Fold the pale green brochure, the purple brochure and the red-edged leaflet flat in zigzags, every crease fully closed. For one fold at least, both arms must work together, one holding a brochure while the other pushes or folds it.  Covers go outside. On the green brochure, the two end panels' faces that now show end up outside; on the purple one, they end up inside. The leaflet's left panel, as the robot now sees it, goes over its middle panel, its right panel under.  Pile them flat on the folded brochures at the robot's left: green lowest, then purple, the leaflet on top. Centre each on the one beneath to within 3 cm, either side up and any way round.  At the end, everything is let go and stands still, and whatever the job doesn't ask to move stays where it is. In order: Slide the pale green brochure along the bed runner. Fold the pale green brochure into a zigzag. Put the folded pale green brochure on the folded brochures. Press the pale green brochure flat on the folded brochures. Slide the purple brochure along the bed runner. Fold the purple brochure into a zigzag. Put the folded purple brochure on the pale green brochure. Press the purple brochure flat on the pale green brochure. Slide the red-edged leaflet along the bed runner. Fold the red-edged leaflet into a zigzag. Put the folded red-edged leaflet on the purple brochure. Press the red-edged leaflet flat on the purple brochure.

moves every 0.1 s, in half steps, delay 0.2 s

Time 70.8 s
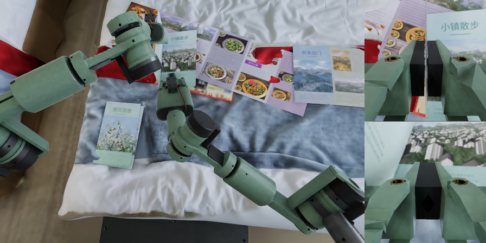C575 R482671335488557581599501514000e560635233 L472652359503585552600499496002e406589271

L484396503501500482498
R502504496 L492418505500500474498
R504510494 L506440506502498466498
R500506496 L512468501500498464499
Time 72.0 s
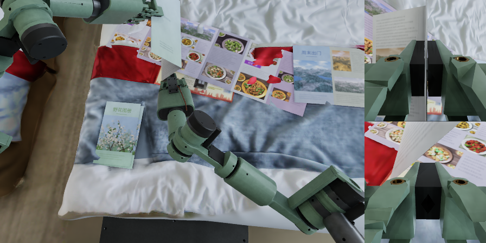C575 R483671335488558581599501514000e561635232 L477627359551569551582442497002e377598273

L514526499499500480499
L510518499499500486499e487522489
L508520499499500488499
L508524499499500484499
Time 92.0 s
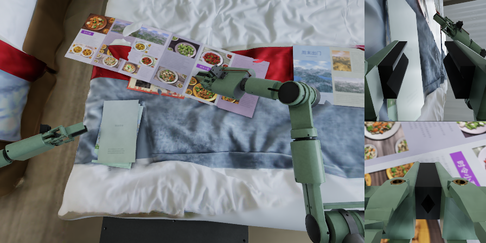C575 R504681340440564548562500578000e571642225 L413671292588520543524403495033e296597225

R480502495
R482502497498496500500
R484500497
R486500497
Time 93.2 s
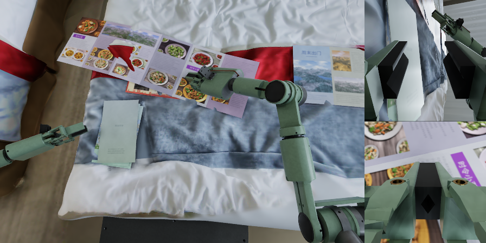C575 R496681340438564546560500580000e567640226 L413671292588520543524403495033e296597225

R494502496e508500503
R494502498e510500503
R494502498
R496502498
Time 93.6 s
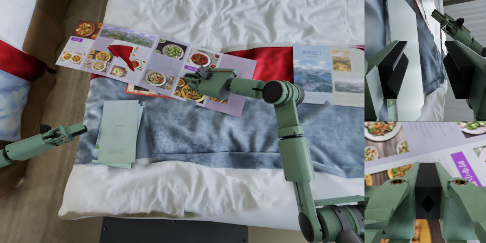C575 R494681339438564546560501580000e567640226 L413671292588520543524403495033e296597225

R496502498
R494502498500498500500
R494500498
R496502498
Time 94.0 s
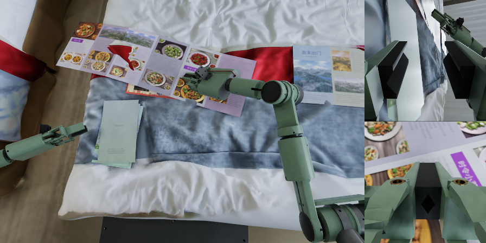C575 R494681339438564546560500580000e567640227 L413671292588520543524403495033e296597225

R496502498
R494502496
R494502496
hold
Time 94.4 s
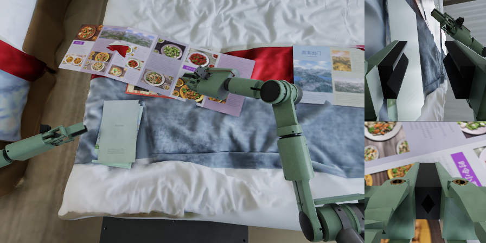C575 R493681339438564546559500581000e567640227 L413671292588520543524403495033e296597225

hold
hold
hold
R500500500
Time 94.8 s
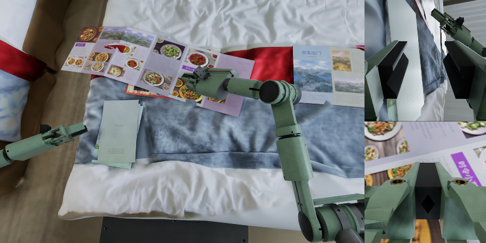C575 R492681339438564546559500581000e566640227 L413671292588520543524403495033e296597225

hold
hold
hold
hold
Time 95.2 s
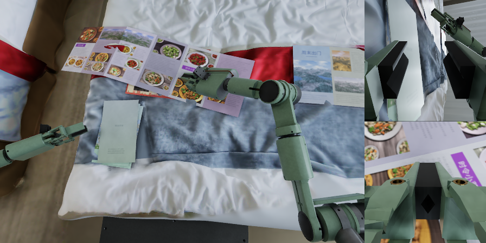C575 R492681339438564545559500581000e566639227 L413671292588520543524403495033e296597225

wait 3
R499502510
R499502520500502500500
R500500524
R501500522
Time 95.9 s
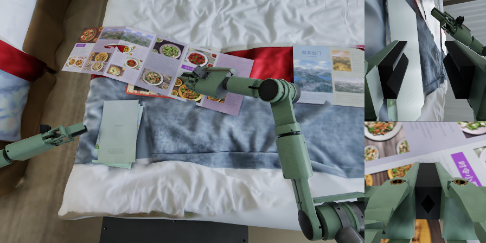C575 R492681340437564545559501581000e566639228 L413671292588520543524403495033e296597225

R501498520
R501500518500502500500
R501500516
R501500514
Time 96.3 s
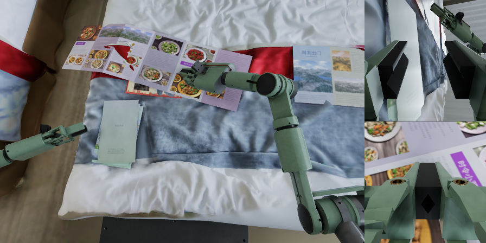C575 R491681344437563545559501581000e565636231 L413671292588520543524403495033e296597225

R501500514
R501500512500502500500
R501500512
R501500512
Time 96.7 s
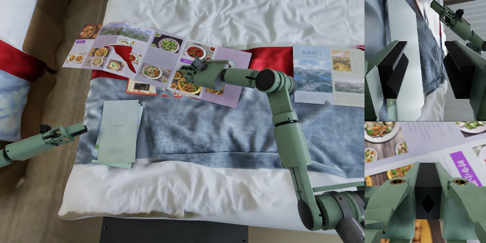C575 R491681347438563546560501580000e564634234 L413671292588520543524403495033e296597225

R501500510
R503500508
R503500508
R503500508502502500500
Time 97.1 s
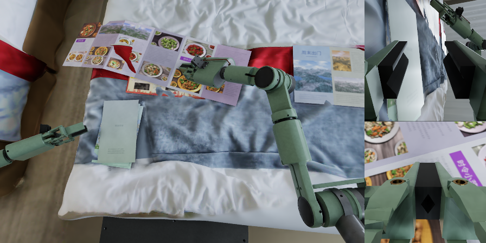C575 R491681349438564546560502580000e564632235 L413671292588520543524403495033e296597225

R503500508
R500500506
R500500506
R500500506
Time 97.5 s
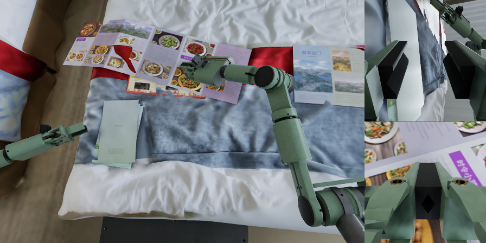C575 R491681350438563547561501579000e564632236 L413671292588520543524403495033e296597225

R500500504
R502500506
R502500506
R500500506
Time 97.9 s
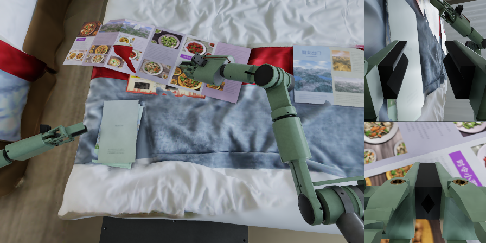C575 R491681351438563547561501579000e564631237 L413671292588520543524403495033e296597225

R500500506
R502500506500502498500
R502500506
R500500504
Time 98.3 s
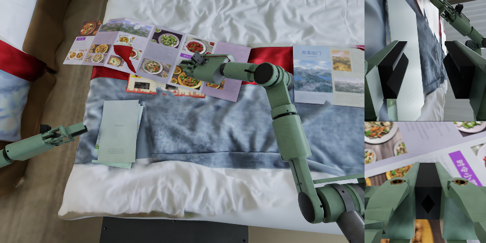C575 R491681352439563547561501579000e564630238 L413671292588520543524403495033e296597225

hold
hold
hold
hold
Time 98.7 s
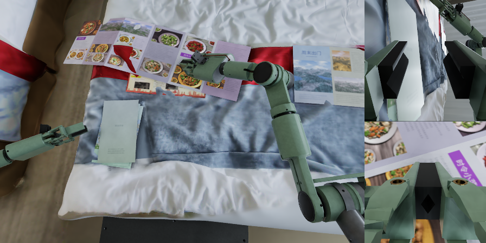C575 R491681353439564547562501579000e564629238 L413671292588520543524403495033e297598225

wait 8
L501498512502498500500e502506500
L505494548506492498500e512522501
L508486594510482493500e524544504
L505478634513472491500e536564506
L493476661513464487500e548578503
L473478672509456483500e560590500
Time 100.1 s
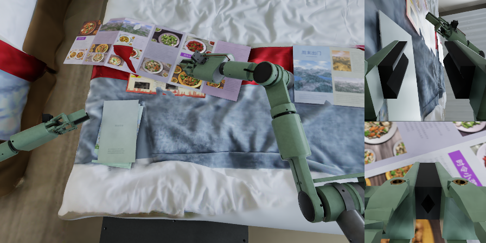C575 R491681353439564547562501579000e564629238 L414669307584514552522403491033e300604225

L449490672503450480500e568594493
L424512659494446476500e577596489
L407542631488446477500e581590483
L398572599482446473500e587586478
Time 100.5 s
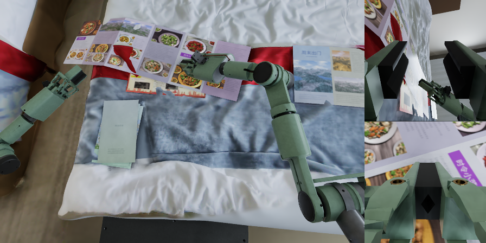C575 R491681353439564547562501579000e564629238 L405665343563502578513401492033e313622225

L398606563474450474500e586576474
L414622530472456476500e580564473
L436616502476464478500e569550475
L457602489479474483500e553536480
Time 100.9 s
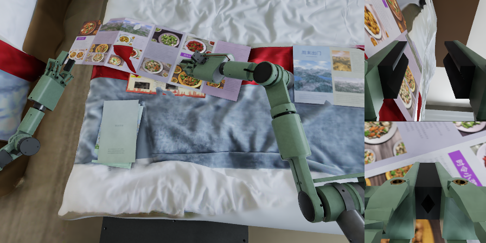C575 R491681353439564547562501579000e564629238 L383682363529507595496400508033e330639220

L477562489487486491500e531520488
L494524494496494494500e512508495
L498506498
hold
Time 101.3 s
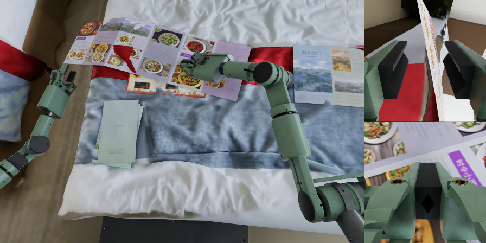C575 R491681353439564547562501579000e564629238 L375700362514517598484403519033e339646217

hold
hold
L507502522500502504500e514496523
L520504563501502512500e542488565
L521498571503502514500e549484573
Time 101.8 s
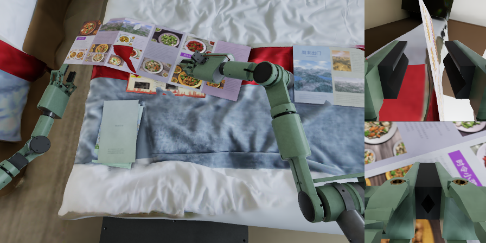C575 R491681353439564547562501579000e564629238 L374701362514517598484403519033e341646218

L511494537502502506500e524490536
L505494510
hold
hold
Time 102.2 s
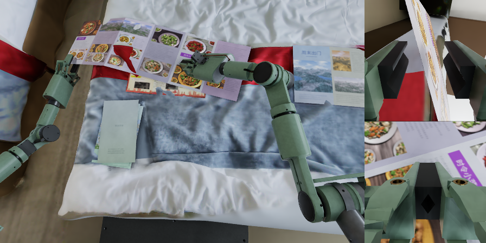C575 R491681353439564547562501579000e564629238 L377700372514516598490402518033e347643227

hold
L500496500501502516500
L498494500504504532500
L498492500504506534500
L498492500504506534500
L498492500504506534500
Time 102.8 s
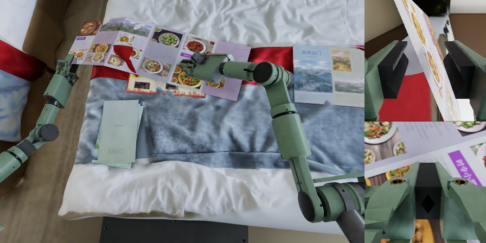C575 R491681353439564547562501579000e564629238 L378700372514517598506402516033e346644227

L496494500504506536500
L496494502506506534500
L498494500506506534500
L500490500504506536500
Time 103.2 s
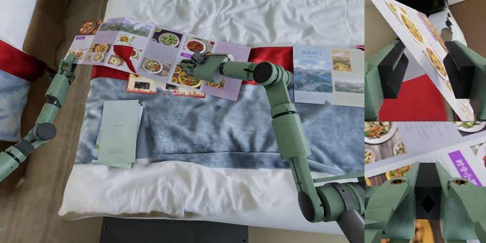C575 R491681353439564547562501579000e564629238 L378698372514517598533406512033e346644226

L502486500504506534500
L502484498504506534500
L504484498504506536500
L506482498504506534500
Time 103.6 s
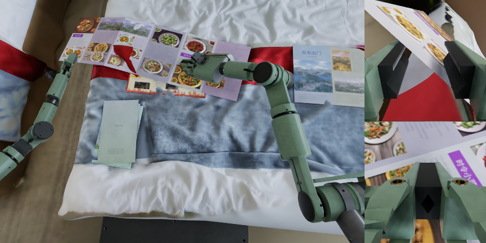C575 R491681353439564547562501579000e564629238 L378696372514517598558419506033e344644225

L506482498504506534500
L504482498504506534500
L504482498504506534500
L506480498504506532500
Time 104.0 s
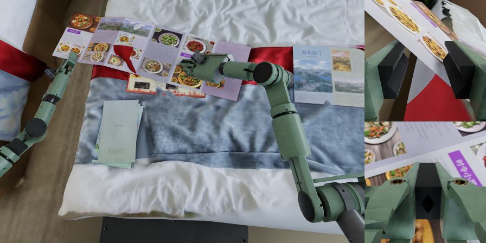C575 R491681353439564547562501579000e564629238 L379692372514517597579438500033e342643224

L506482498504506532500
L504482498504506534500
L504480498504506536500
L504480500506506536500
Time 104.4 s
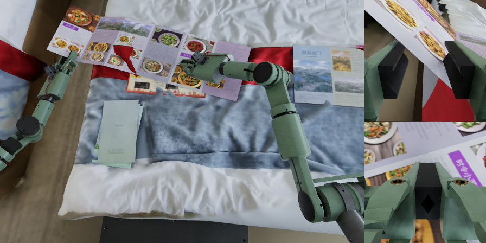C575 R491681353439564547562501579000e564629238 L381688371514518597592461494033e339642225

L504480500506506534500
L516480495504506534500
L526480492504506534500
L530478492504506534500
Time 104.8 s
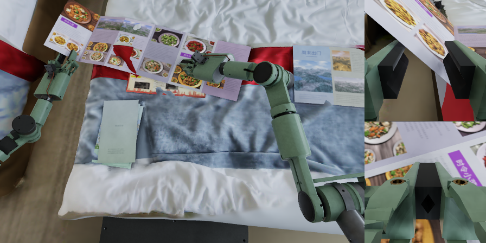C575 R491681353439564547562501579000e564629238 L382684370514518597599488489033e335639227

L533476490504506534500
L531488490500508524500
L528502492497510512500
L526502494495510510500
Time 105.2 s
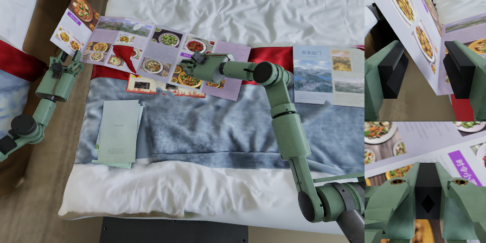C575 R491681353439564547562501579000e564629238 L389680368514519597598513483033e332635230

L528504492495510510500
L522500495496508506500
L522504495492508503500
L524504492490508501500
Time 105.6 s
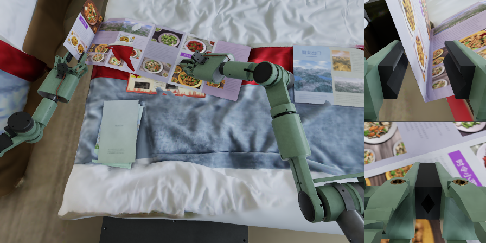C575 R491681353439564547562501579000e564629238 L394681366519523595595521476033e330632233

L526504492490510499500
L520504495492508499500
L518504495487506491500
L524508492483506483500
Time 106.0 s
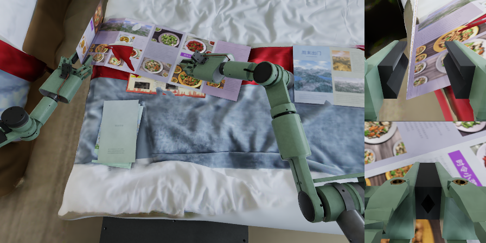C575 R491681353439564547562501579000e564629238 L399682365525530592593519468033e328627236

L520506497485504485500
L505498488493502492500
L495490480
L490492477e478480499
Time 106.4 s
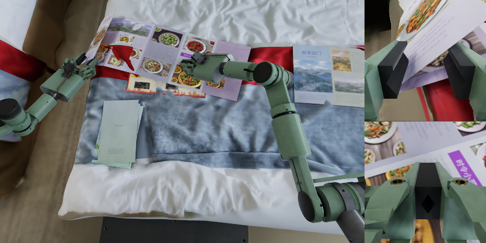C575 R491681353439564547562501579000e564629238 L404683363532536588593507463033e325622239

L488492475e476476502
L488490477
L491492479
L491492479
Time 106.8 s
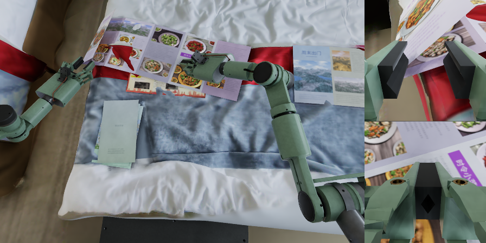C575 R491681353439564547562501579000e564629238 L402681358532536587593506463033e321619239

L493494480
L493496486
L469474492500500500515e470460504
L444452496500500500515e450434503
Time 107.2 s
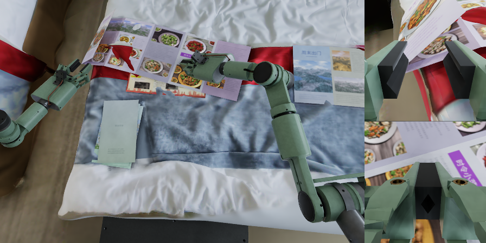C575 R491681353439564547562501579000e564629238 L401680354533536587593506463033e317617237

L464470498500500502511
L488490501
hold
hold
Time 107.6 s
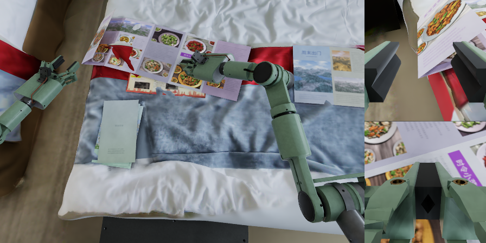C575 R491681353439564547562501579000e564629238 L391673354531536588593507464047e311609237

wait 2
R498480498
R500460498
R500472500
R500492502
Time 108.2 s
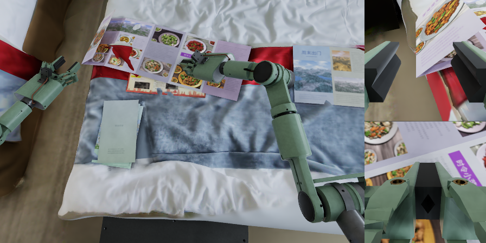C575 R491679352440564547562501579000e564629238 L392673353531536588593507464047e311609237

hold
hold
hold
hold
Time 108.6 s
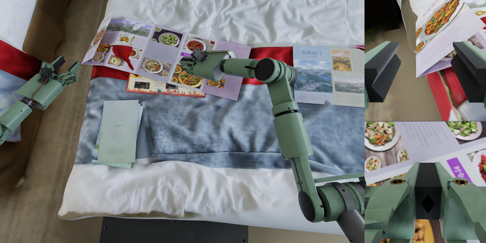C575 R491677352440564547562500579000e564629238 L392674353531536588593507464047e311609237

Le500500500
L500498502500498498500e502502500
L500496506502498496500e502504500
L501492510502498494500e504506498
L499490512501496492500e504508498
L497488512503494488500e504508498
L499486514503496486500e506510498
L499484516503496486500e506512498
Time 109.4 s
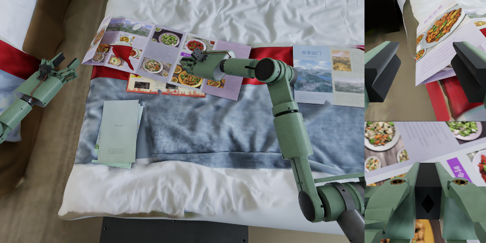C575 R491677352440564547562500579000e564629238 L393671356531533589594502466047e311610237

L497484518505494484500e508514497
L499482520505494482500e510516497
L499480518505494482500e510516495
L497478520505494480500e510518495
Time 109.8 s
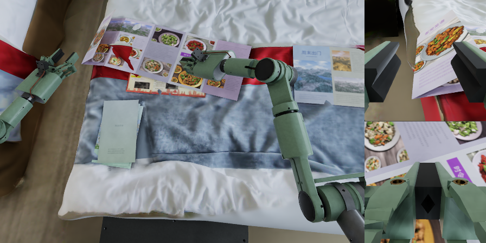C575 R491677352440564547562500579000e564629238 L392668359532527591595491469047e313613236

L497480518505494478500e510518493
L495478518504494476500e512520493
L497478518504496476500e512520493
L495478518504496474500e514520493
